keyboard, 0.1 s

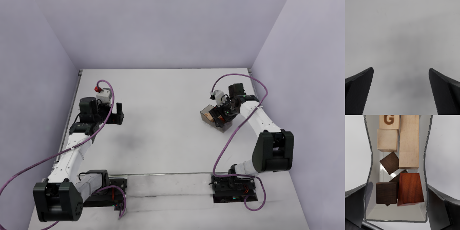R 280 845 471, -25 92 31, 76 -2 66, 80. L -264 784 466, 22 57 79, 97 -8 -21, 91. Camera 952, 2 86 51, 100 -3 0

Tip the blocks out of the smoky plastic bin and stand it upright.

R> d3 r5 w11 k2 q3 l2 x41
